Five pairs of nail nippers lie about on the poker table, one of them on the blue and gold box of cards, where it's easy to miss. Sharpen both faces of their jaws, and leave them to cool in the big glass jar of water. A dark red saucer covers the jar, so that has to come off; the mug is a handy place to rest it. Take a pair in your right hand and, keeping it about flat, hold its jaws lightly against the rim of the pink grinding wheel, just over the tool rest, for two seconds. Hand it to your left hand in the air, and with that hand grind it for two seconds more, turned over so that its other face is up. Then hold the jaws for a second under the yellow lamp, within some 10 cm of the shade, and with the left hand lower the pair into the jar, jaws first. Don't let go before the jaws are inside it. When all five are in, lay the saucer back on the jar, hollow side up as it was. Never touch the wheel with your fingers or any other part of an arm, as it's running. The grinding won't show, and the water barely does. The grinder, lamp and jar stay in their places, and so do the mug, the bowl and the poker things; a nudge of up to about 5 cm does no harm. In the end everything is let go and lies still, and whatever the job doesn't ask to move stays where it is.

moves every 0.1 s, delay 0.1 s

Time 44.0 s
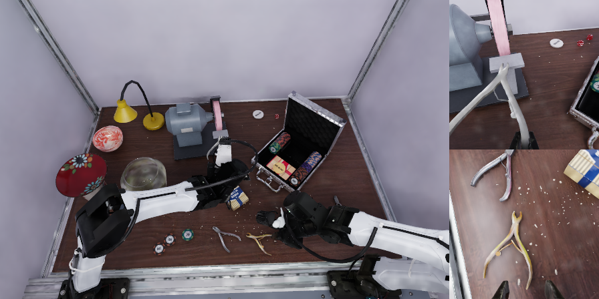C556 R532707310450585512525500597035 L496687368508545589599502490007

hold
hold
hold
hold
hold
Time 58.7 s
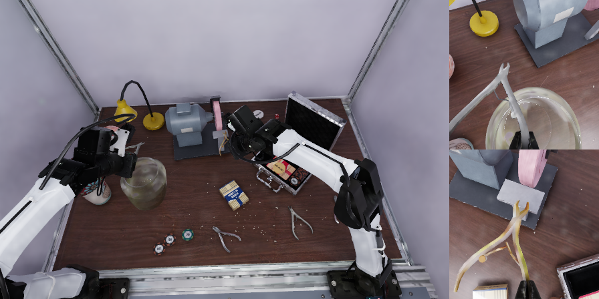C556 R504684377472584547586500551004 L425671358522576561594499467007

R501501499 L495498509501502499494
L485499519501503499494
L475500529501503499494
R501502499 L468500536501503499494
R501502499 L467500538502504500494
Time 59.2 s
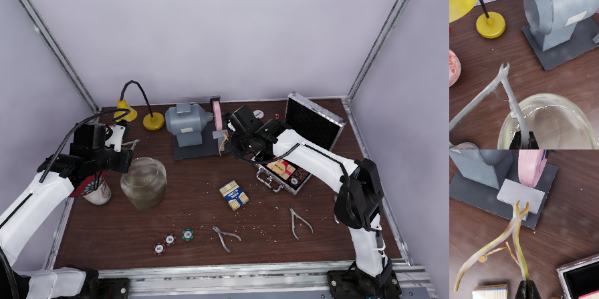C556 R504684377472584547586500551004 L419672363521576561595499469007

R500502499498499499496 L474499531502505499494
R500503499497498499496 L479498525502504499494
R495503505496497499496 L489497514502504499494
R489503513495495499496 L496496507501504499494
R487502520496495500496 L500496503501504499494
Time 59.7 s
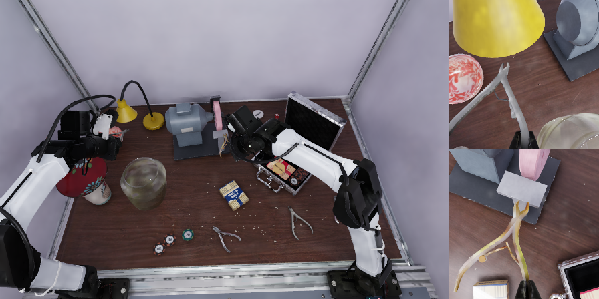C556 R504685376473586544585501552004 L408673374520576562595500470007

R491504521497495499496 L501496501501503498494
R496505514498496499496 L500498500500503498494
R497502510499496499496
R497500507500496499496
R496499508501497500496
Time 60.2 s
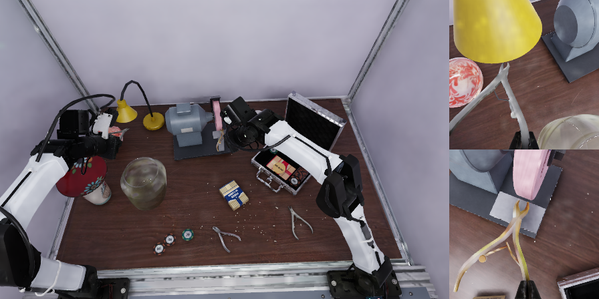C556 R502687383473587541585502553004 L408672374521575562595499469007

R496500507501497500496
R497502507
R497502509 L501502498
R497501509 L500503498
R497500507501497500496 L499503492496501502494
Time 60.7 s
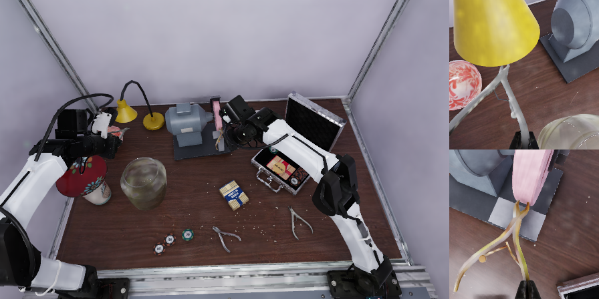C556 R501688385472587540585503553004 L409672374523575562594498467007

R497499506502498500496 L498504487494502502494
R498497507502498500496 L497500469489506505494
R499497507503498500496 L497497454485508507494
R500497507503498500496 L500489434480512510494
R501497507503498501496 L504480419478515511494
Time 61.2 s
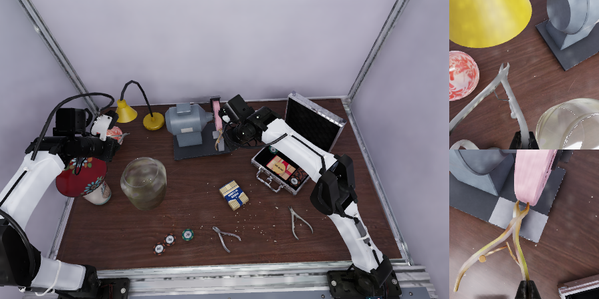C556 R500689385472588539584503554004 L408672369523581554593499462007

R501497507503498501496 L510472412477516513494
R502497507503498501496 L514472409477517514494
R500494507503498501496 L521476418478516514494
R499492506504498501496 L521480428480513513494
R498491506504498501496 L518496452484507512494
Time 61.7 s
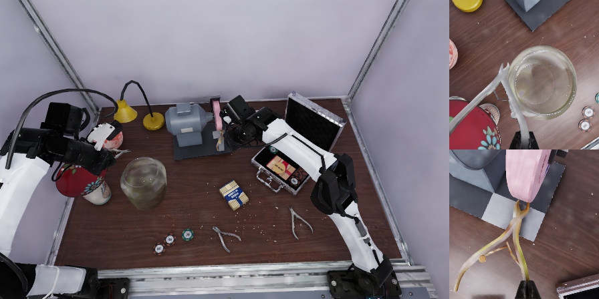C556 R502690386473588538584503554004 L416658346523591534583500444007

R497491506504498501496 L515512472488502510494
R497491505504499502496 L510533490487498511494
R497491505504499502496 L507544501486496513494
R497491505503499502496 L507552506484496515494
R497492505503500502496 L508554510485496515494
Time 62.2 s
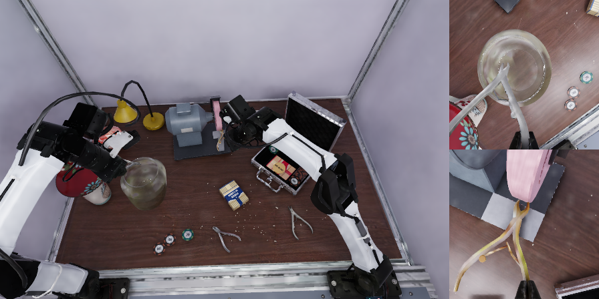C556 R502690386473588538583502555004 L424662340517596520578499437007

R497492504503500502496 L507547509487497514494
R497492504503500502496 L505541507489497512494
R497492504503500502496 L502528501492498510494
R497492504503500502496 L499518498495498508494
R497492504503500502496 L498508496498498506494
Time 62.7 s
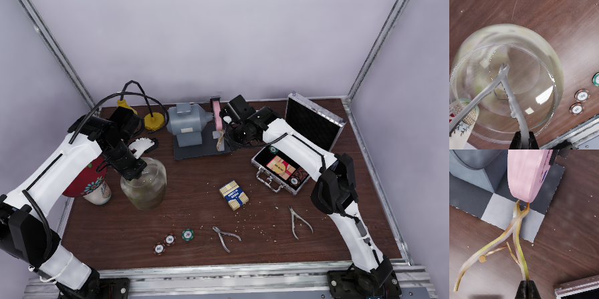C556 R502690386473588538583502556004 L428677345507600505578498438007

R497492504502500502496 L496504495499498505494
R497493503502500502496 L496504494499498505494
R497493503502500502496 L496504494499499505494
R498494503 L496504493498499505494
R498495503 L496504493498499505494
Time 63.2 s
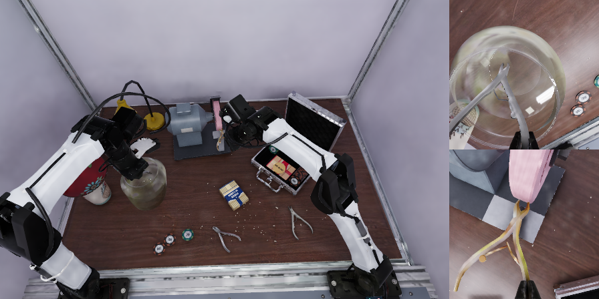C556 R502690386472588538583502556004 L428678346506600506579499438007

R498495503 L496504493498499504494
R498495503 L496504493498499503494
R498495503 L496503493497499503494
R498495503 L497502494498499502494
R499496502 L498500496
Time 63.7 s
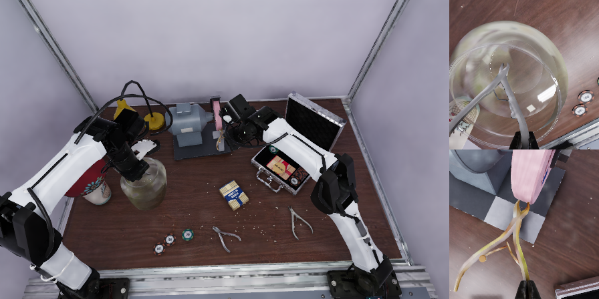C556 R501689386471588539583502556004 L428679345503600505579501439007

R501499502 L499500497
R502501502 L499500498
R502501502
R502501502
R502501502
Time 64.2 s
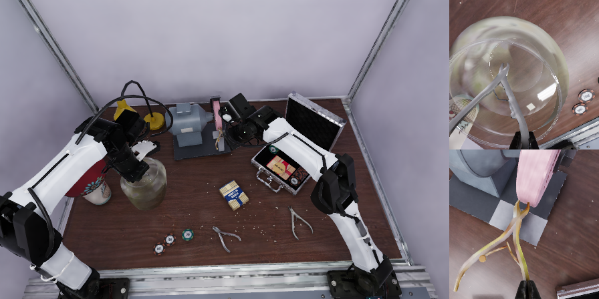C556 R501688386470587539582503557004 L428679344502600504579501439007

R502501502
R502501502
R502501502
R502501502
R502501502
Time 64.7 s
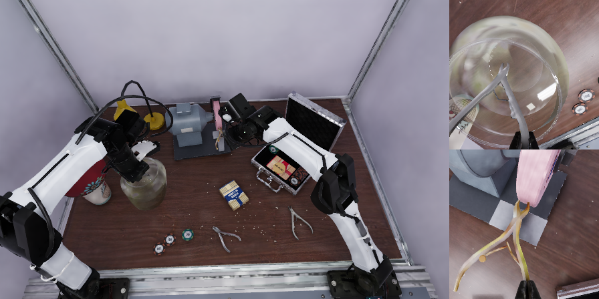C556 R500688386470587539582503557004 L428679344502600504579501439007

R502501502
R502501502
R502501502
R502501501
R501501501
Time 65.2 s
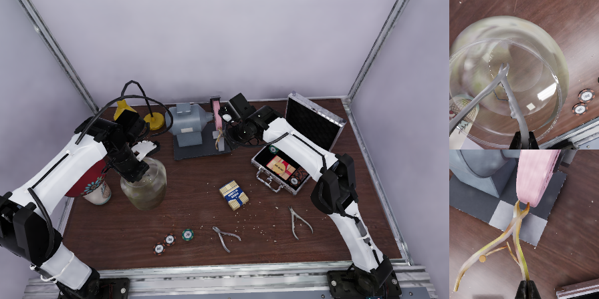C556 R500688386470587539582503557004 L428679344502600504579501439007

hold
hold
hold
hold
hold
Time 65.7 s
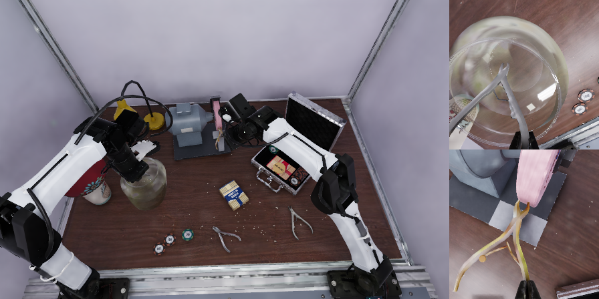C556 R500688386470587539582503556004 L428679344502600505580501439007

hold
hold
hold
hold
hold
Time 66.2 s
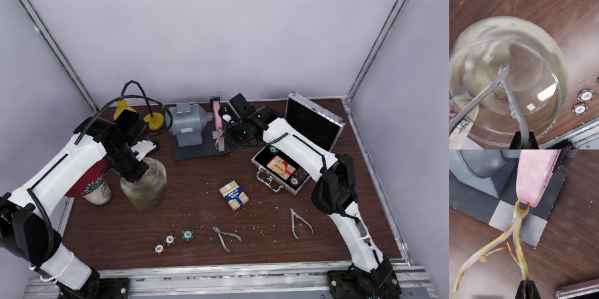C556 R500688386470587539583503556004 L428679344502600505579501439007

hold
hold
hold
hold
hold
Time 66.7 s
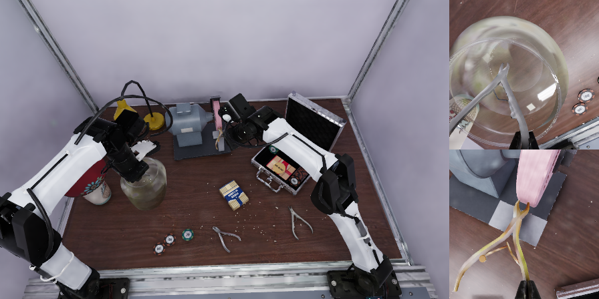C556 R500688386470587539583503556004 L428679344502600505579501439007

hold
hold
hold
hold
hold
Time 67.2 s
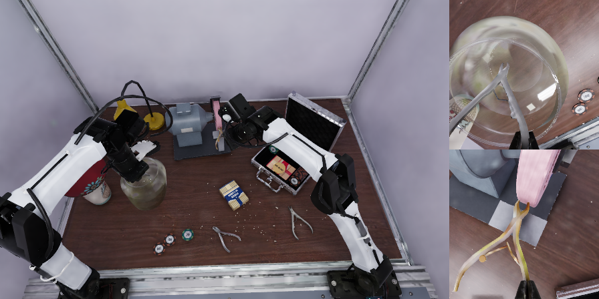C556 R500688386470587539583502556004 L428679344502600505579501439007

hold
hold
hold
hold
hold
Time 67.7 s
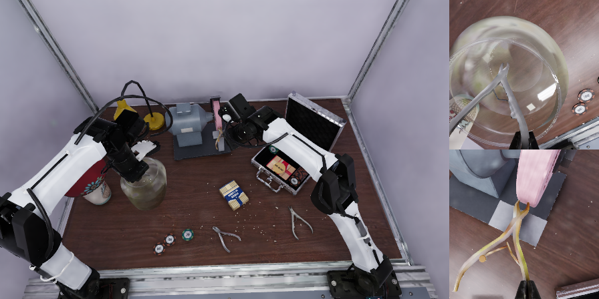C556 R500688386471587539583502556004 L428679344502600505579501439007

hold
hold
hold
hold
hold
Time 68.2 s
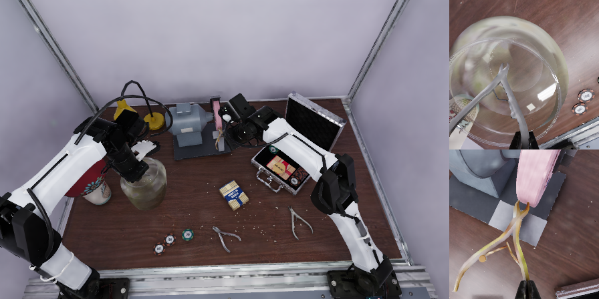C556 R500688386471587539583502556004 L428679344502600505579501439007

R496495502501503507496 L500500500499500500517
R490490503503504515496 L500500500500500500517
R488482496503508528496 L500500500500500500515
R486473490502510540496
R486463481500512551496
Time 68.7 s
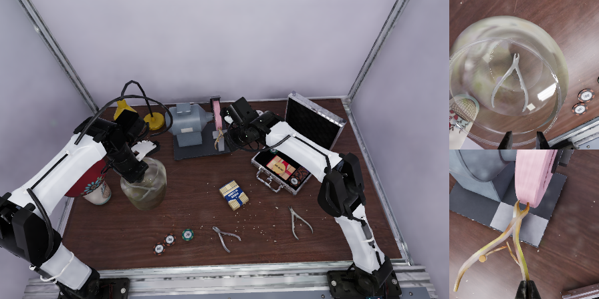C556 R500689386464583543585509552004 L428679344502600505579501439022

R485455474498511559496 L501500501
R480462460494507561496 L501495502502495497500
R474474450491503560496 L502490503505491495500
R468482447490500559496 L504475505511480490500
R466486446490499558496 L507462506517472485500
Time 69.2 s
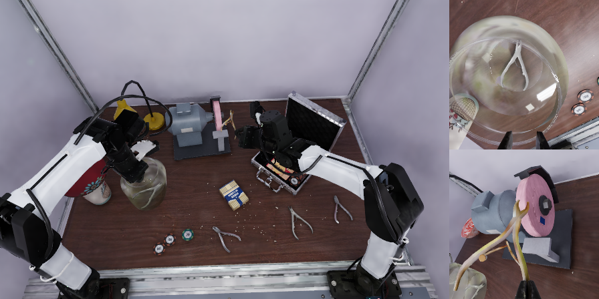C556 R504672383437542565573560533004 L428678344503600506581501442022

R463487448490498556496 L515448513522463477500
R465487451491499554496 L522441520525459470500
R466493459492499546496 L535444529525457464505
R467508465491498538496 L547447537524458459505
R469532473489495520496 L558456542521462453506
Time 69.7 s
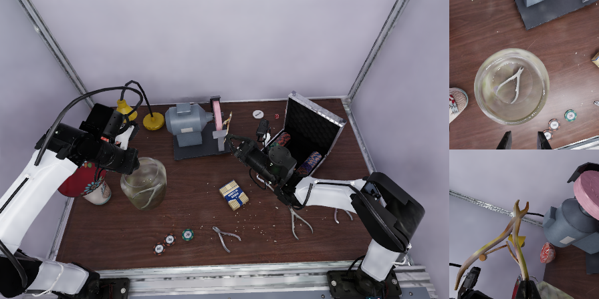C556 R496658369430490571517594529004 L431660347517592536597490479025

R472547478488493506496 L563462545518465448500
R476548482489491496496 L564469546516468444506
R478548485490490490496 L567468546516470441500
R476551485490489487496 L569467542514474437500
R474555485490488484496 L569464539513477435500
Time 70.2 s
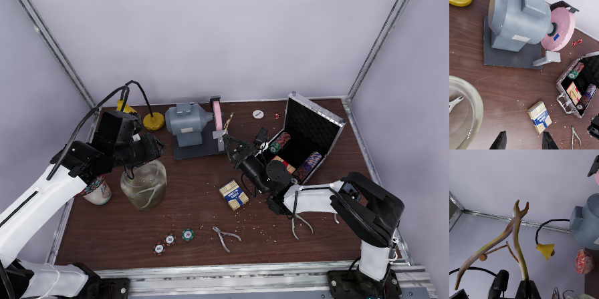C556 R495655367438474574493596528004 L450656357539570561583445511033

R473557485490488483496 L567464534510481434500
R472558484490488482496 L566466530508485434500
R474556486490488482496 L560474523505488442500
R479546488492489484496 L553482516503491450500
R485532492494491487496 L538483509503494464500
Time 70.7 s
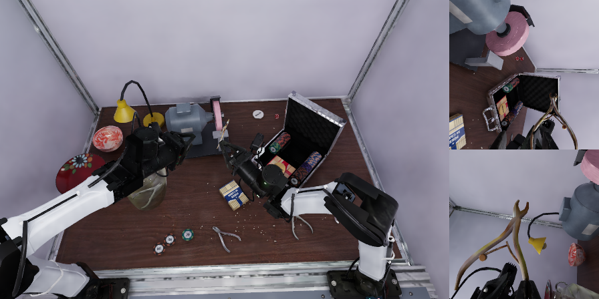C556 R492662365435480573497597523004 L473657365558537573532408521033

R490521495496494491496 L526483505504496474500
R494514497497496493496 L514481506505497483500
R497510499498498495496 L508483506505497488500
R499506500499499497496 L505488506505498492500
L505491505504499494500
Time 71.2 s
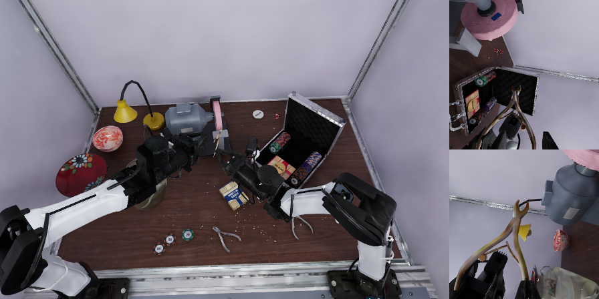C556 R489669363428490569504598519004 L480655365561524575510403522033

R501498501 L505494504504499495500
R502497502 L505495503503499495500
R502497502 L505496503503500496500
R502497502 L503495502502500497500
R502497502 L502493501502500498500
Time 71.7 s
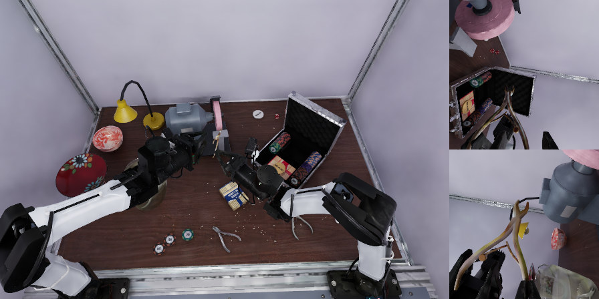C556 R488669362427491568505598519004 L481655366561520576507402521033

R502497502 L500494500
R502497502 L500496500
R501497501 L500498500
R501497501
R501497501
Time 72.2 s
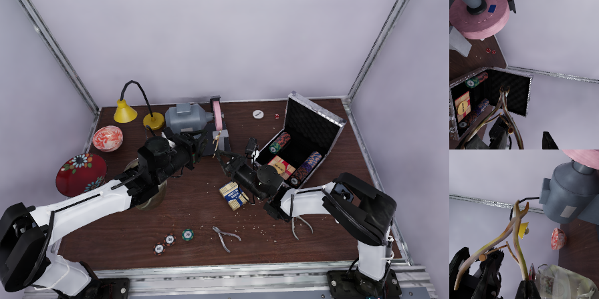C556 R488669362427491568505598519004 L481654367562518577505402519033

R501497501
R501497501
R501498501
hold
hold
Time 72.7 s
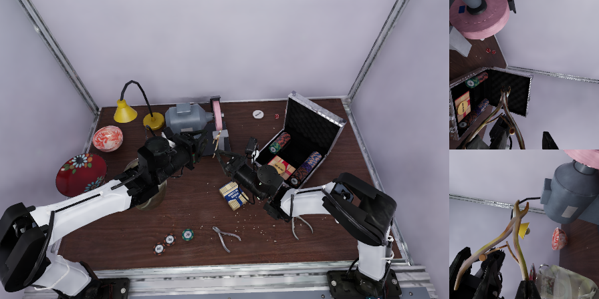C556 R488669362428490568505598519004 L481654367562518577505402519033

hold
hold
hold
hold
hold
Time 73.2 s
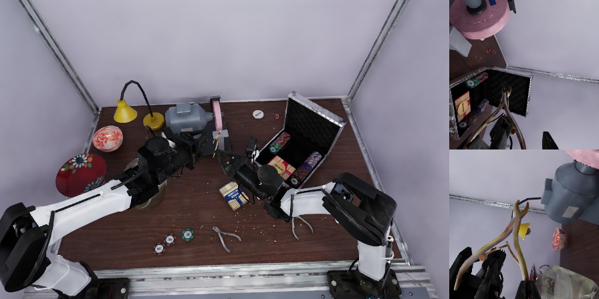C556 R488669362428490568504598519004 L481654367562518577505402519033

hold
hold
hold
L500498500
L500498500
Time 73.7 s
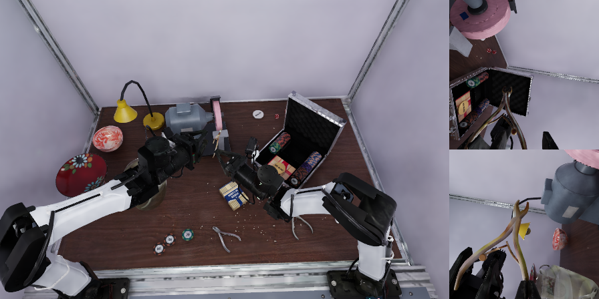C556 R488669362428490568504598519004 L481654367562519577506402520033

L502498500
L505499501501499499500
L512500499
L519502498
L523504496
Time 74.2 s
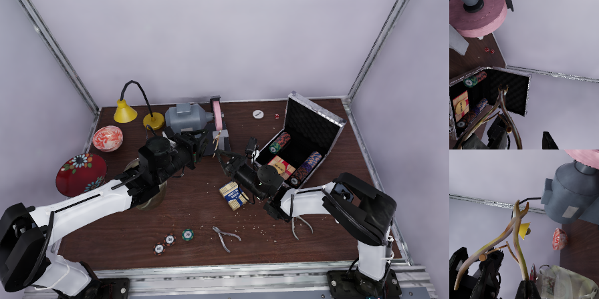C556 R488669362428490568504598519004 L483653366562518577505402519033

L522506496
L514505498
L508503500
L503502503500498500466
L501502504500499500466
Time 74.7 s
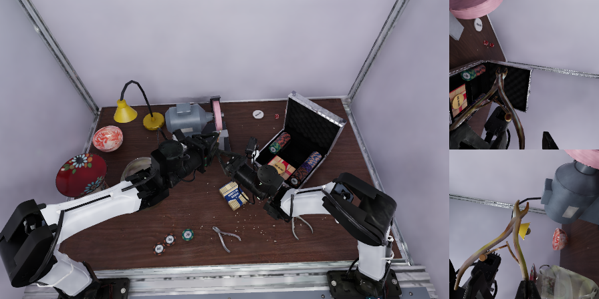C556 R488669362428490568504598519004 L489653363562518576506402519026

L502503503500499500481
R499502499 L501501504501499499494
R499502499 L501501504501499499494
R499502500 L501501504501499499494
R500502500 L501501503
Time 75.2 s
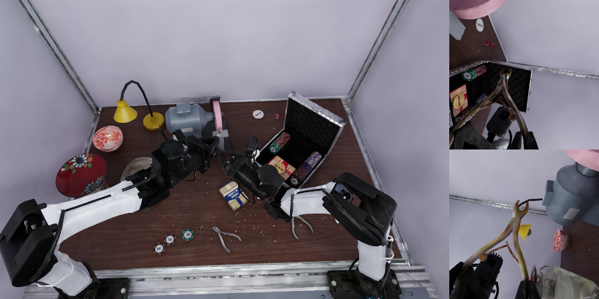C556 R489668363428489569504598520004 L490654364562519576506402520006

R499502499 L500500502
R498501498
R498500498
R498500498
R498500498
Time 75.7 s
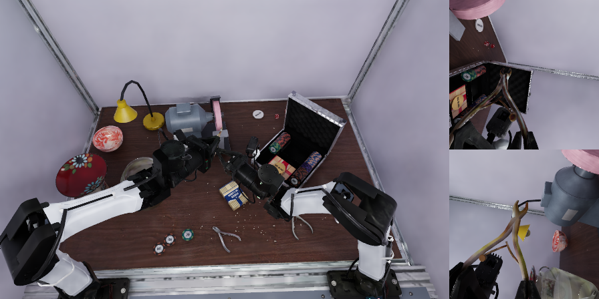C556 R489669363428490569505598520004 L490654364562519577505402520006

R498500498
R498500498
R498500498
R499500498
R499500498
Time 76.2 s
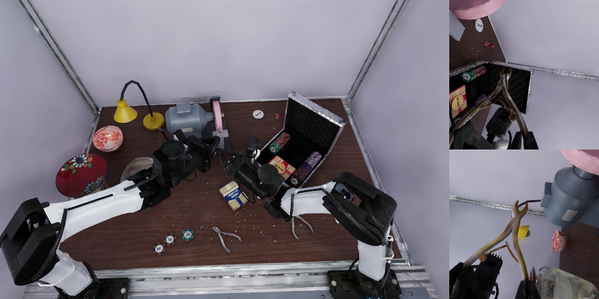C556 R489669363429490569505598520004 L490654364562518577505402520006

R499500498
hold
hold
hold
hold
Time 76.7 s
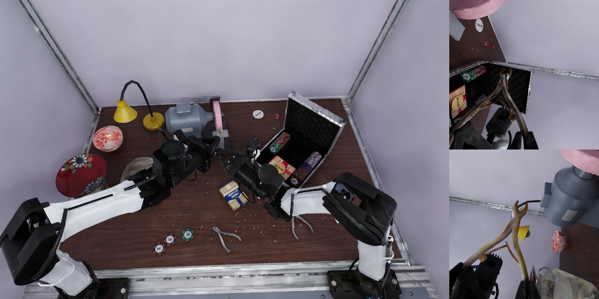C556 R489669363429490569505598520004 L490654364562518577505402520006

hold
hold
hold
hold
hold
